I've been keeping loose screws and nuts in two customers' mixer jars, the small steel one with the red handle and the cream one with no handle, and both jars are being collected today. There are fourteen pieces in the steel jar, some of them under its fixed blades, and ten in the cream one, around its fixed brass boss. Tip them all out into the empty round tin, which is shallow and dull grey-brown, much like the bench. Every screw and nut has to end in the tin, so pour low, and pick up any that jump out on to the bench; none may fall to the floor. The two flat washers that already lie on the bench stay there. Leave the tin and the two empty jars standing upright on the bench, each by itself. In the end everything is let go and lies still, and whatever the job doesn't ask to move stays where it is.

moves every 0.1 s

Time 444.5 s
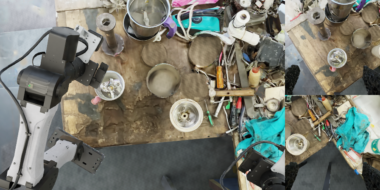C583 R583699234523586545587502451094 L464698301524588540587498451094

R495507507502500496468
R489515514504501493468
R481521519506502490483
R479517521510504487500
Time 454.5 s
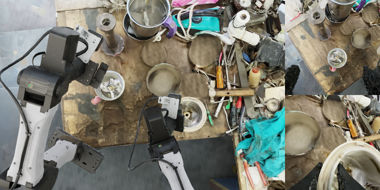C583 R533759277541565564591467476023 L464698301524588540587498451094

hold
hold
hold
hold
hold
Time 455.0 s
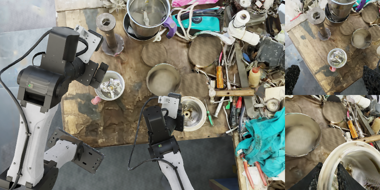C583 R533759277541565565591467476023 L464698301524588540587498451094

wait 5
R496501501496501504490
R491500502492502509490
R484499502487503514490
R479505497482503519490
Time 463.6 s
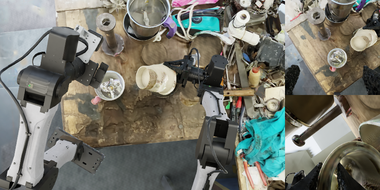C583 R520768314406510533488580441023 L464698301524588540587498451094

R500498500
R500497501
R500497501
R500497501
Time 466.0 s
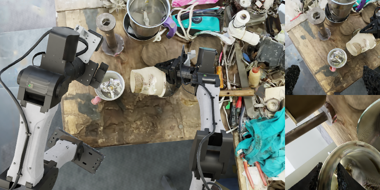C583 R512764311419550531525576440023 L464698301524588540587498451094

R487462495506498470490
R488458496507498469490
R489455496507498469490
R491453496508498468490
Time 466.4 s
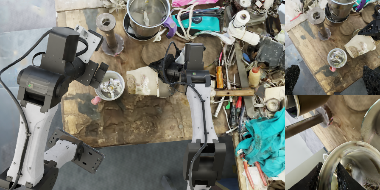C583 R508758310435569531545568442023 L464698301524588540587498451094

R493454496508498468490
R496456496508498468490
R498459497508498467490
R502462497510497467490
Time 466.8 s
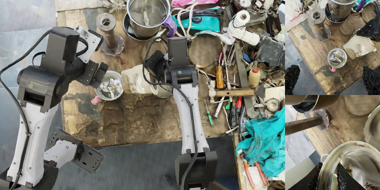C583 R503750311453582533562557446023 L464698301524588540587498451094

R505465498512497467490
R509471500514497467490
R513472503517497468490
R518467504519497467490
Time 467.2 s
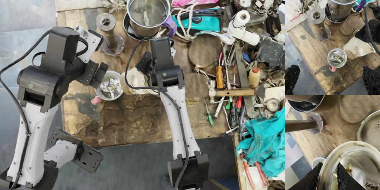C583 R502749310472589536576543452023 L464698301524588540587498451094

R522464503521497467490
R527466499520497466490
R531469495519496465490
R535471492518496464490
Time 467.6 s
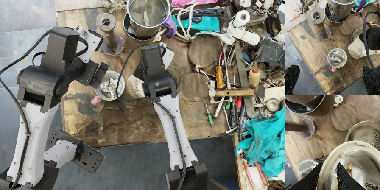C583 R506748306491590542587528459023 L464698301524588540587498451094

R539471490517496463490
R541469489518497462490
R543467489518497462490
R544468488519497462490
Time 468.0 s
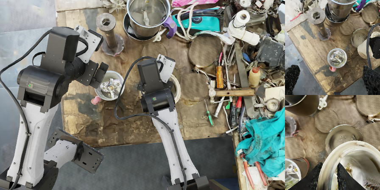C583 R514749298510588547593508465023 L464698301524588540587498451094

R546470488520498461490
R547475486520498460490
R546478485520499460490
R544480485520500460490
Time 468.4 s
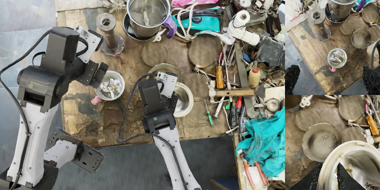C583 R523754288528580554595487470023 L464698301524588540587498451094

R543479485521501460490
R535471495520502466490
R531474496519503469490
R528478496518503471490
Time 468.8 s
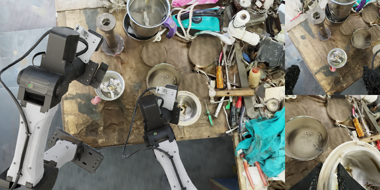C583 R529759282540570560592471473023 L464698301524588540587498451094

R526481492517504473490
R522492493512504477490
R518497499511505482490
R516492505511506485490
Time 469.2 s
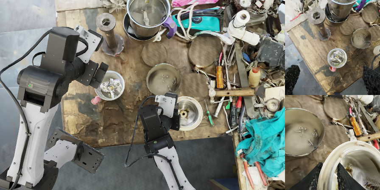C583 R531765278542565564591467473023 L464698301524588540587498451094

R516497503508506484490
R518502499505506483490
R519503497504506482490
R519502496504506482490
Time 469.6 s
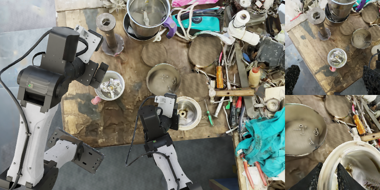C583 R531770278542565563590467474023 L464698301524588540587498451094

R519499497504506483490
R518496498505505483490
R517496497504505484490
R516498495503504485490
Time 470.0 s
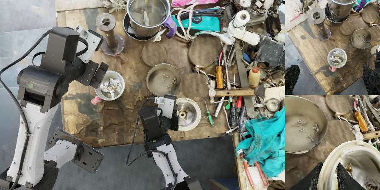C583 R531774277543565563590466474023 L464698301524588540587498451094

R515499494501504485490
R514501493501504486490
R514499494501503486540
R514499494501503486540
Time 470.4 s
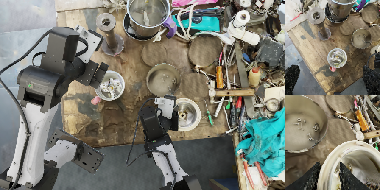C583 R531774277543565563590466474045 L464699301524588540587498451094

R514498493501503486538
R514499490499504486507
R510492484498504485500
R506484478498504485500
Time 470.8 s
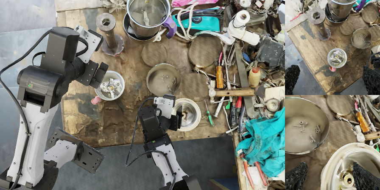C583 R530774277542564564591466474067 L464699301524588540587498451094

R498469468498504485500
R494452461500505486500
R492443466502504492500
R494443473503504497500
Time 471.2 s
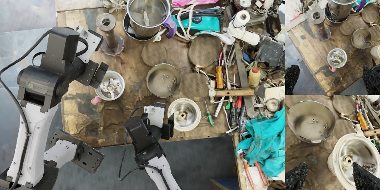C583 R521763269538565565592469477067 L464699301524588540587498451094

R495448484503503502500
R491453490502501506500
R495469492
R502483492499501497500
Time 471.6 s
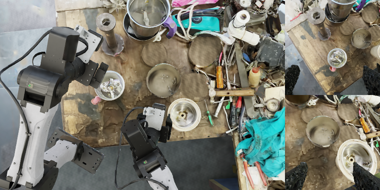C583 R515750269529567568596483476067 L464699301524588540587498451094

R508495491498502492500
R510497492499502491500
R510495495500502490500
R510494496501502490500
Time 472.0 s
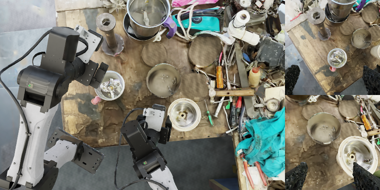C583 R515751267528569566596483477067 L464699301524588540587498451094

R511493497501502491500
R512492499502503491500
R511492501503503492500
R509491502504503494500
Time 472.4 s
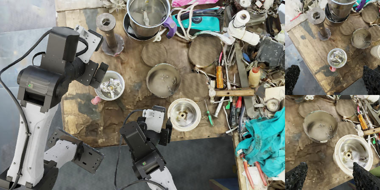C583 R517750266532568565595479476067 L464699301524588540587498451094

R506493503503502496500
R504494503502501497500
R502496502
hold
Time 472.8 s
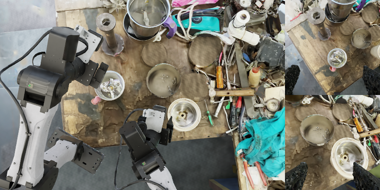C583 R518749267535566567594476474067 L464699301524588540587498451094

hold
hold
hold
R489504505502501504490
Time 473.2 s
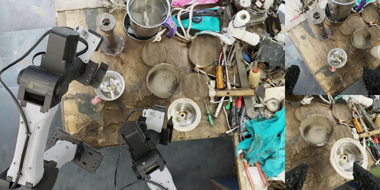C583 R518749267535566567594476474065 L464699301524588540587498451094

R479506510503502508490
R466509516505503512494
R458514520505505514500
R456517520505505515500
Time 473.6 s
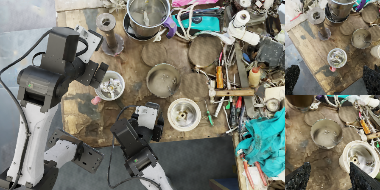C583 R509748271531565569595483473058 L464699301524588540587498451094

R455517519505505516500
R454516519505505517500
R454516519505505517500
R453519520504504517500
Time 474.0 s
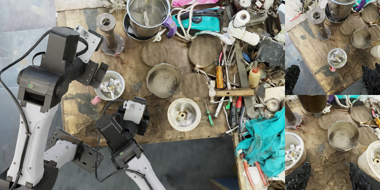C583 R496750276526564572595496469058 L464699301524588540587498451094

R455521519504503517500
R458523518503502516500
R467521514502501513500
R475524514501501511500
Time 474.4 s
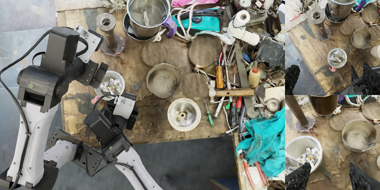C583 R487752281521563575594506468058 L464699301524588540587498451094

R481526513500500509500
R484528513499500508500
R486528512499500508500
R487525511499500508500
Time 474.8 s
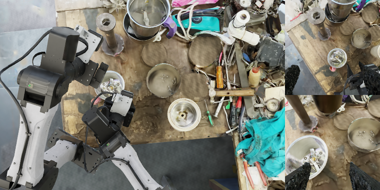C583 R484756283519563575594509468058 L464699301524588540587498451094

R488523511499500507500
R489522510499500507500
R490523510498500506500
R492524510498500506500
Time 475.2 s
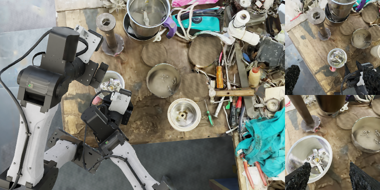C583 R482758285518563576594511469058 L464699301524588540587498451094

R493523509498501506500
R495521507498501506500
R496518506498501505500
R497517505498501505500
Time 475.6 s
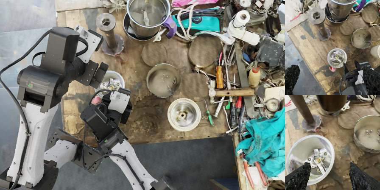C583 R481759286517563576594512469058 L464699301524588540587498451094

R497517505498501505500
R497518505498501505500
R498516504498501504500
R498510502499500503500
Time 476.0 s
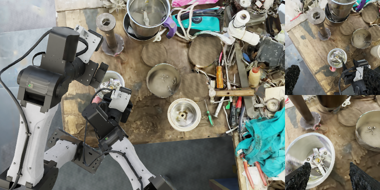C583 R481763287516565575594514468058 L464699301524588540587498451094

R498503501
hold
hold
hold
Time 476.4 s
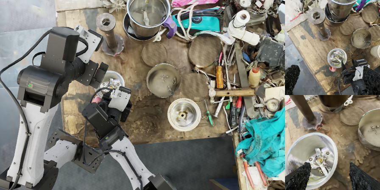C583 R480764287515564575593516468058 L464699301524588540587498451094

R502501498
R502501498
R502501498
R502501498
R502501498
R502501498
R502501498
R502501498
R502501499
R501501499
R501500499
hold
R504509509
R506516517
R506521523
R503523523
R495513520
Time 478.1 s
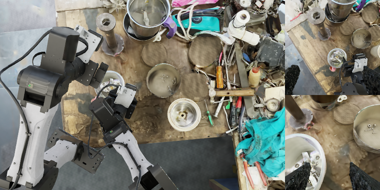C583 R486772291519566573593513465058 L464699301524588540587498451094

R490504520502497502500
R488500520503497503500
R490501519503497503500
R492505516502497502500
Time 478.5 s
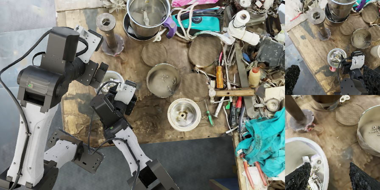C583 R485773294518566573593514465058 L464699301524588540587498451094

R493505515501497501500
R492505516502497501500
R491503516502497502500
R492502515502498502500
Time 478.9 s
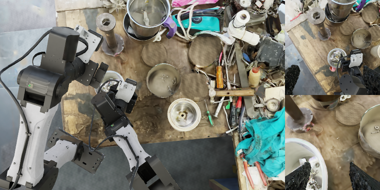C583 R485776296518566573593513466058 L464699301524588540587498451094

R492500513502498502500
R492499511502498502500
R492498509502498502500
R492498509501498502500
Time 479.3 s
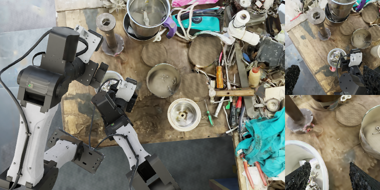C583 R485776297518566573593514465058 L464699301524588540587498451094

R492498509501498501500
R492498509501498501500
R494499507
R497501503
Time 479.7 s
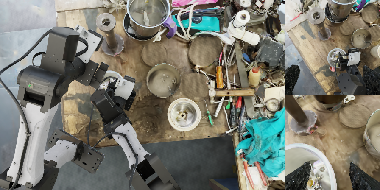C583 R484776299516565574593515467058 L464699301524588540587498451094

R498501501
hold
hold
hold
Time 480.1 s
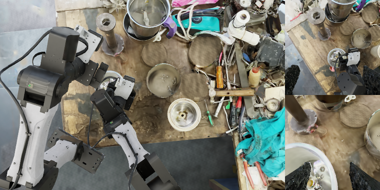C583 R483776299516565574593515467058 L464699301524588540587498451094

hold
hold
hold
R500500500500500500460
R500500500500500500460
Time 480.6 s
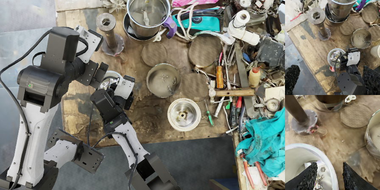C583 R483776299515565574593516467029 L464699301524588540587498451094

R500500500500500500461
R501501499500500500481
R502502498500500499485
R502501498500500500485
R502502499500500500485
R498480506505501503490
R494457514511503507490
R498448506505501503490
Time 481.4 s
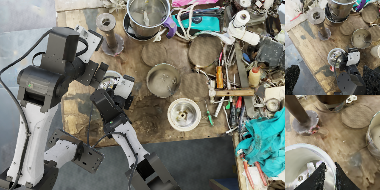C583 R483775299515565575593516468016 L464699301524588540587498451094

R502439498499500499490
R502440498
R501445501502501501486
R499453505506501504486
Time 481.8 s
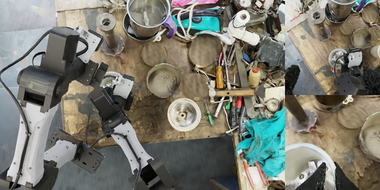C583 R484771297518569570594509468014 L464699301524588540587498451094

R497458507507501505486
R496457508508501505490
R495457509509501506490
R495458510509501506490
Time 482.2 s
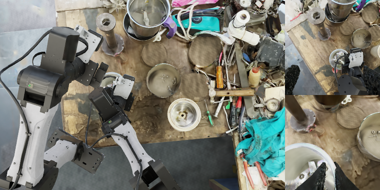C583 R484768297517569570594509468014 L464699301524588540587498451094

R495463510508501505490
R496474508506501504490
R498488504503501502490
hold
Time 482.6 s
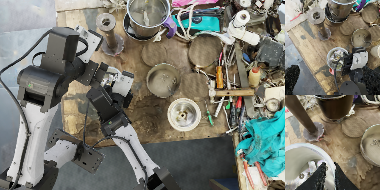C583 R483759299514565575594516468014 L464699301524588540587498451094

R502505499
R502505499
R502505499
R502505499
R502505499
R502505499
R502505499
R502505499
R501505499
R501505499
R501505499
R501504499
R501504499
R501505499
R508503494496495499490
R515503489493491498490
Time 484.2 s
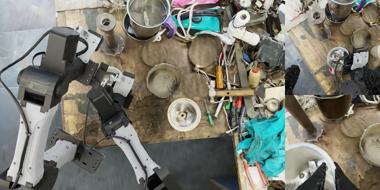C583 R485761298516566573593514467014 L464699301524588540587498451094

R522500484489484498490
R522488484488478499490
R518473488489474501490
R514468490489471501490
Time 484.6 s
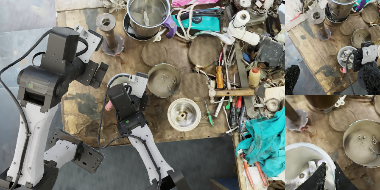C583 R496762295511575566597507476014 L464699301524588540587498451094

R514474492487469500490
R515483490485467498490
R514486493484467497490
R511480498485466497490
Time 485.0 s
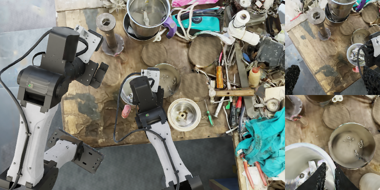C583 R508760295503583555600500496014 L464699301524588540587498451094

R507474505487466498490
R506477507486466497490
R507489505484466494490
R508502501481466492490
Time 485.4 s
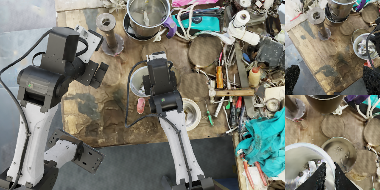C583 R514749303497586551598493518014 L464699301524588540587498451094

R510509497480467490490
R511507496480468489490
R512503497482468488490
R513501497483469488490
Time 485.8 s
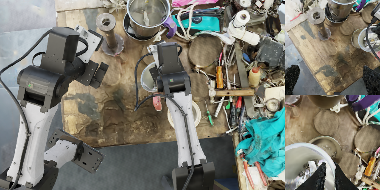C583 R521748309499591541590483541014 L464699301524588540587498451094

R514503496485470487490
R516506495485470486490
R518511497487471484490
R519513500489472482490
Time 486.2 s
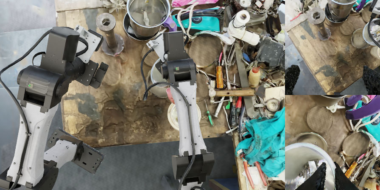C583 R526746315504593537575472560014 L464699301524588540587498451094

R519514503492473481490
R519513507496474481490
R518515507498476480490
R516517509500479480490
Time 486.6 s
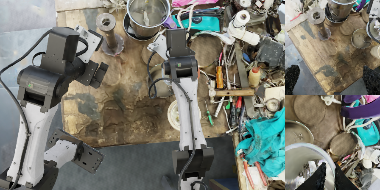C583 R532750318514591538556461573014 L464699301524588540587498451094

R512515505499483484490
R506506502500486486490
R502498501501489489490
R499499498501490490490
